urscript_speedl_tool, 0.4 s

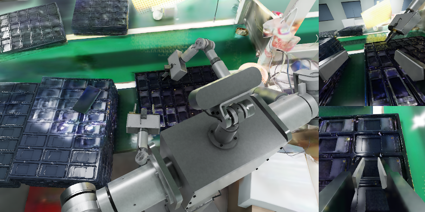R 28 1135 870, -59 80 -9, -13 2 99, 22. L -77 1042 615, -1 26 97, 100 9 -1, 80. Camera 1211, 0 86 51, 100 0 0

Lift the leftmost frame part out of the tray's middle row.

speedl(in_tool([0.168, -0.245, 0.178, 0.03, -0.54, 0.01]), a=5) # right
rq_move(184) # right
speedl(in_tool([0.000, 0.000, 0.000, 0.00, 0.00, 0.00]), a=5) # left
rq_move(0) # left
